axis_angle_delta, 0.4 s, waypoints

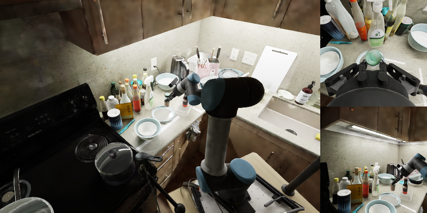R 665 41 161, 50 35 -79, 57 -82 0, 35. Camera -192 521 920, 69 -33 -65, -43 -90 0

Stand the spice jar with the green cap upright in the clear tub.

position: -3.0 -12.5 -1.0; rotation: -0.01 -0.03 -1.00 13.1; gripper: 0.0
